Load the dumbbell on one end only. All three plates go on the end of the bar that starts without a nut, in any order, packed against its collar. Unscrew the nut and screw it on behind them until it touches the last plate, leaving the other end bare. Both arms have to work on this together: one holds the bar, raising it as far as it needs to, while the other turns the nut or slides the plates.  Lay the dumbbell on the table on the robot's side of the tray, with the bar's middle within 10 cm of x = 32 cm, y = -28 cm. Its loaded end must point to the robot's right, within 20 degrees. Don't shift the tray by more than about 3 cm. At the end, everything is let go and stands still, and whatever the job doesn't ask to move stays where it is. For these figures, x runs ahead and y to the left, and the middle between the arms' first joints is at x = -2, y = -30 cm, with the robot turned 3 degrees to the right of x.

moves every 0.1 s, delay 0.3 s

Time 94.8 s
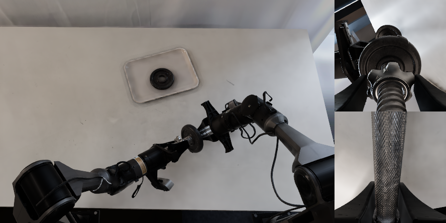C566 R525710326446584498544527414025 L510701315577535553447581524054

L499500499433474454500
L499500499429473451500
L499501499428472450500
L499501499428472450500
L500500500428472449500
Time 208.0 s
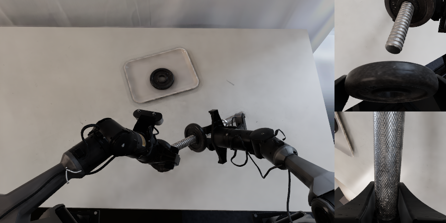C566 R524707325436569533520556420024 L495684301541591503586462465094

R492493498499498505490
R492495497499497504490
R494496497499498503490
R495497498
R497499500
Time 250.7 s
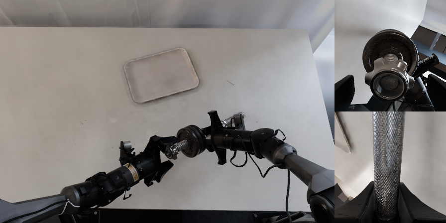C566 R523708324434569530522556420025 L503693306573544552507419559084

R499495502
R499495503 L500502500
R499495503
R499495502
R499495502
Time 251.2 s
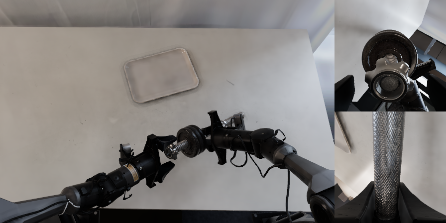C566 R523708324434569530522556420025 L503693307573544552504421561084

R499495503
R499495503
R499495502
R499495502
R499495502 L500500500500500500495
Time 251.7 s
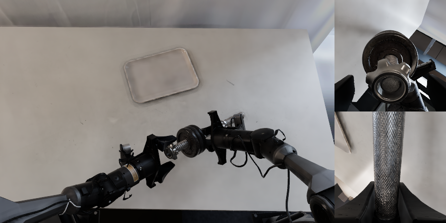C566 R523708324434569530522556420025 L503693307573543553504421561084

R499495503 L500500500499500500495
R499495502 L500500500499500500492
R499495502 L500500500500499501492
R498495502 L499500501500499501492
R499495502 L500500501500500501492
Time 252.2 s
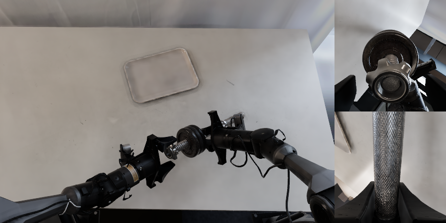C566 R523708324434569530522556420025 L503693306574543552504421561078

R499495503 L500500500499500500492
R499495503 L501499500500500500492
R499495502 L501499500500500500492
R499495502 L500499501500500500492
R499495503 L500499501500500500492
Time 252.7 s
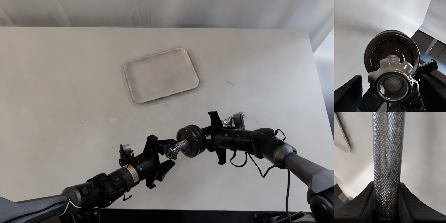C566 R523708324434569530521556420025 L503694306573544552504421561064

R499495503 L500499501500500499492
R499495503 L500500500500500500492
R499495502 L500500499500500500495
R498495502 L500500500500500500495
R498495502 L500500501519511512506
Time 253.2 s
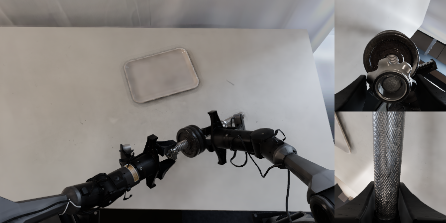C566 R523708324434569530522556420025 L503693307573544552504421561055

R499495503 L500501502538522524500
R499495503 L501501502557533537500
R499495503 L501500501567538544500
R498495502 L501499500571540548500
R498495502 L501499500572540549500
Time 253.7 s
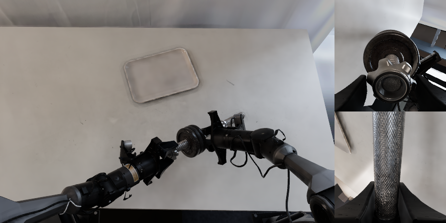C566 R523708324434569530521556420025 L503694307574543551531410531055

R498495502 L501498501573540549500
R498495502 L501497501573540549500
R498495502 L502497501568538545500
R498495502 L503497501564536542500
R499495502 L504497501565537543500
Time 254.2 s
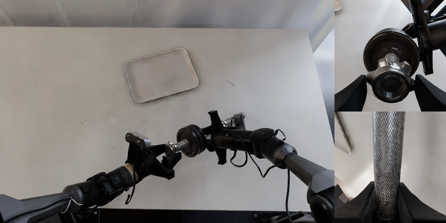C566 R523708324434569531521556420024 L502694308574546549565470430055

R499495502 L504497500568539545500
R498495502 L504497499571541548500
R498495502 L504497499571541549500
R498495503 L504497499571541549500
R498494503 L504497498571541549500
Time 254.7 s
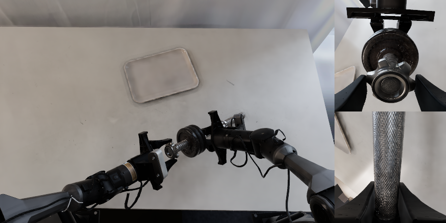C566 R523708324434569530521556420024 L502694308573547550504570429056

R498494503 L503498498548528533500
R498494503 L503498498526515517500
R499494504 L503499498508505505500
R499494504 L503499497502502501500
R499494504 L503499497
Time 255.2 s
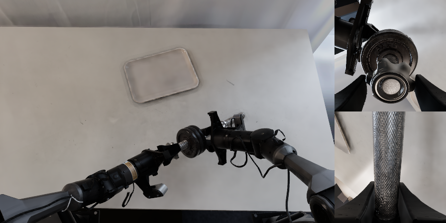C566 R523708324434569530522556420024 L503694308572546552442581510056

R498494503 L503499498
R498494503 L503499498
R498494503500502503490 L502499498
R498494504500502502490 L502499498
R498494504 L502499499
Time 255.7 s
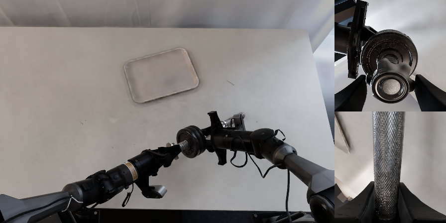C566 R523708324434569530522556420024 L503694308572546552441580512056

R498493504500502503490 L502498499
R499493504500502503490 L502498499
R498494504500502503490 L501498500
R498493504500502503490 L501498500
R498493504500502503490 L501498501
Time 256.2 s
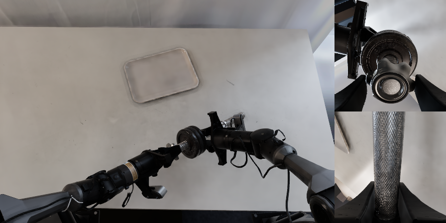C566 R523708323434569530523556420024 L503694308572546552440580511056

R497493504500502503490 L501498501
R497493504500502503490 L501498501
R498493504500502503490 L501498501
R498493504500502503490
R498493504500502503490 L500499500500500499524
R497493504500502503490 L500500500501500499524
R497493504500502503490 L498501501476486483514
R498494504500502502490 L495505501450472467500
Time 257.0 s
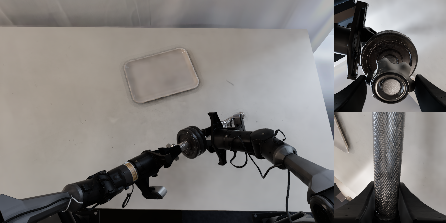C566 R523708323434569530523556420024 L504693307573546552441580512065

R498494504 L494508501429462455500
R498494504500502502490 L494508502423458450500
R499494504500502502490 L493509501421458449500
R499494504500502502490 L493509502421457449500
R499494504500502502490 L492510502420457448500
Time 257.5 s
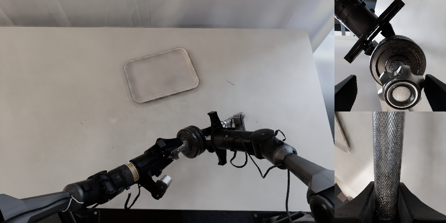C566 R523708323434569530522556420024 L505691307575544550486584447078

R498494504500502502490 L492511501420457449500
R498494504500502502490 L491511501420457449500
R499494504500502502490 L491511501420457449500
R499494504500502502490 L491511501420457449500
R499494504500502502490 L490511501420457450500
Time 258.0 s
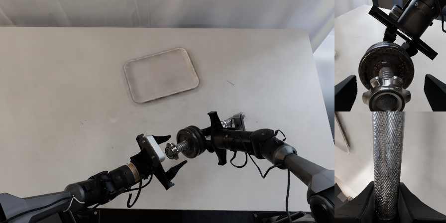C566 R523708323434569530522556420024 L506691307578541548560477423078

R499494504500502502490 L491511501421457450500
R499494504500502502490 L492511500421458450500
R498494504500502502490 L493509500446471467500
R498494504 L492509501470483484500
R499494504500502502490 L492508501489493497500
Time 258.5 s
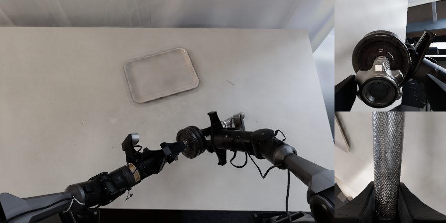C566 R523708323434569530522556420024 L505692307577539551526409531078

R499494505500502502490 L492508501496497502500
R499494504500502502490 L492508501498498503500
R499494504500502502490 L492508501498498503500
R498494504500502502490 L493506501499498502500
R498494504 L494505501
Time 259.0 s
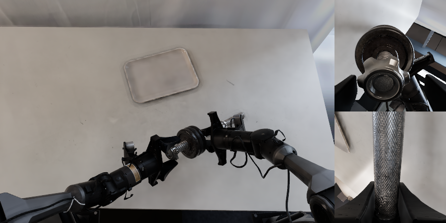C566 R523708323434569530522556420024 L505693307576540551506417555078

R499494504 L495504501
R499494505500502502490 L497503500
R499494504500502502490 L499502500
R499494504
R499494504
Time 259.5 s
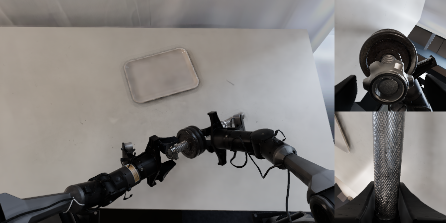C566 R523708323434569530522556420024 L504694307575541552507417556078

R498494504
R498494504 L500500500500500500495
R498494504 L500500500500500500495
R499494504 L500500500500500500492
R499494504 L500500500500500500492
R499494504 L500500500500500500492
R499494504 L500500500500500500492
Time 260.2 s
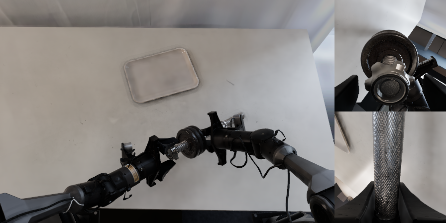C566 R523708323434569530522556420024 L503694307575542552507417556072

R498494504 L500500500500500500492
R498494504 L500500500500500500492
R498494504 L500500500500500500492
R499494504 L501500500500500500492
R499494504 L501499500500500500492
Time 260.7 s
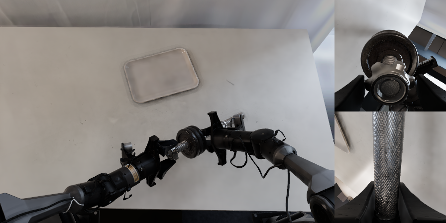C566 R523708323434569530522556420024 L503694307575542552507417556057

R499494504 L501499500500500500495
R499494504 L500499501500500500495
R499494504 L500500501519510512506
R498494503 L500500501538520525500
R498494503 L501500501556530538500
